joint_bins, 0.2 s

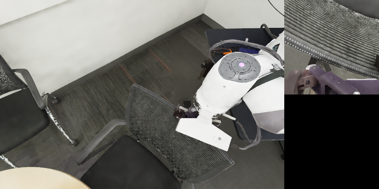R joints 51 25 -14 -146 26 168 127, 369 232 175, 0 0 -100, 91 -43 0, 88. Camera 560 415 755, -2 -48 -87, -100 4 0

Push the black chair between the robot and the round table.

141 129 126 131 130 126 146 255
